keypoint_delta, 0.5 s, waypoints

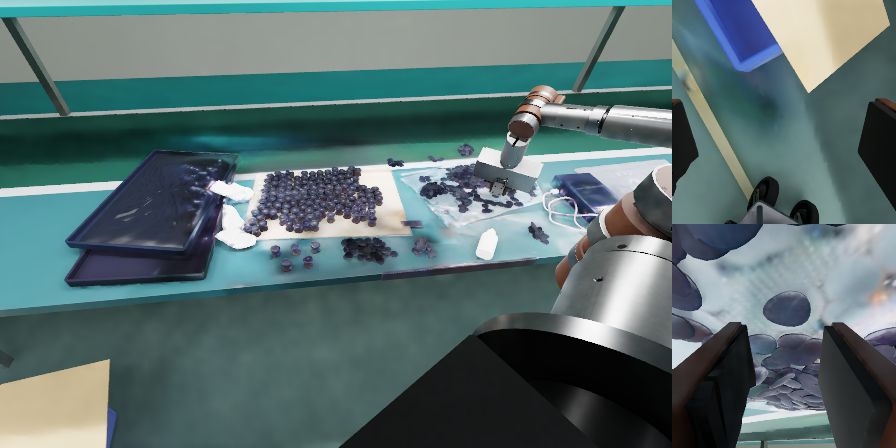R 472 552 743, 28 87 41, -83 1 56, 27. L -658 617 51, -15 97 19, 24 -15 96, 72. Base. Head -35 43. Camera 582, 0 68 73, 100 0 0

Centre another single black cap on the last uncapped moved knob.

R498504501503501498496500503 L500500500 B500500500 E501500
